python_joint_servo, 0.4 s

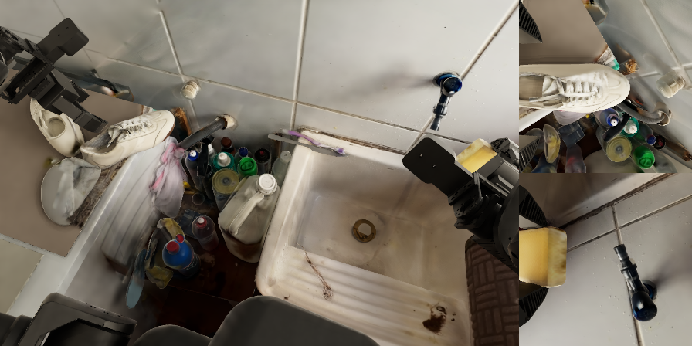R joints 20 -137 -50 -129 -119 66 -40, 475 -234 264, 79 -20 -58, 50 -33 80, 56. L joints -4 123 -10 -96 76 44 -48, 421 519 149, 28 -19 -94, -55 -84 0, 92. Camera 106 32 751, 43 15 -89, 32 -95 0
right.servo_j([0.356, -2.387, -0.881, -2.247, -2.078, 1.155, -0.701])
right.gripper.move(0.056)
left.servo_j([-0.061, 2.143, -0.172, -1.679, 1.323, 0.764, -0.830])
left.gripper.move(0.092)

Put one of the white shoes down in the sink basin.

right.gripper.move(0.015)
left.servo_j([-0.010, 2.097, -0.165, -1.683, 1.321, 0.742, -0.768])
left.gripper.move(0.093)
